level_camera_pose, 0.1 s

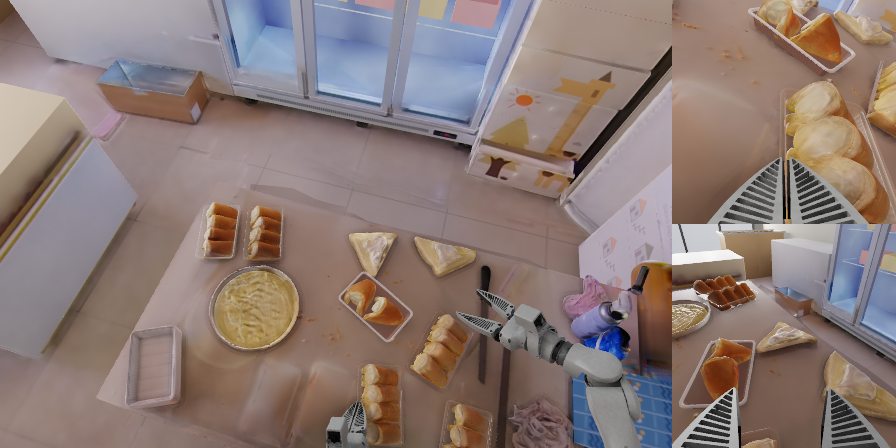R 370 1104 371, -60 50 62, 72 0 70, 80. L 61 1260 129, 26 67 70, 95 -32 -5, 3. Camera 1294, 0 87 49, 100 0 0
R592776343440550562572500570080 L515815282526567570595468495003

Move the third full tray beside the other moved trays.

R592776343440550562572500570081 L515812282526567570595468495001
